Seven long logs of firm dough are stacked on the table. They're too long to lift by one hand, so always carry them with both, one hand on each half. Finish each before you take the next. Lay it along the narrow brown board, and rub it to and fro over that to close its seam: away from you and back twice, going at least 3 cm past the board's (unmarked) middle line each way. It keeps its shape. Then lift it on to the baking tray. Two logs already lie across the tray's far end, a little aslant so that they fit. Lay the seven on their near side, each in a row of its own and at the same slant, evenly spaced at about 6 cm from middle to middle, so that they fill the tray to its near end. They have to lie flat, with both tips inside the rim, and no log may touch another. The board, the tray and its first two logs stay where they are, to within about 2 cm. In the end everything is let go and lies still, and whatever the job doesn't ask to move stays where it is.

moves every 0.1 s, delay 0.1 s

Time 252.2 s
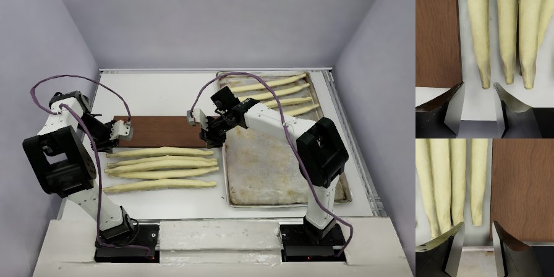C560 R497696356434575497496501600037 L413696352542591503507500400038

R471488481502502516500 L535495476501494489500
R473485486503502516500 L530496482502494490500
R477486489503502514500 L526498486502495491500
R481490488502502512500 L525500485501495491500
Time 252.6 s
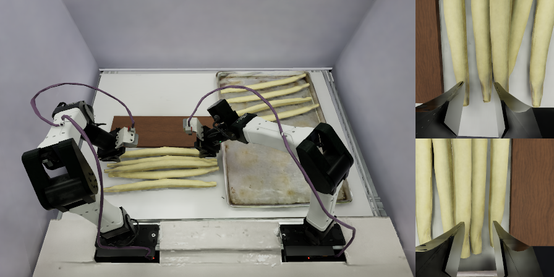C560 R490697348426567497497501600037 L421696344549587505511499401038

R483491488502502510500 L523498486501496492500
R485491490502501509500 L520497489501496493500
R489490493502501508500 L517497491500496494500
R490491495502501507500 L516499492500497494500
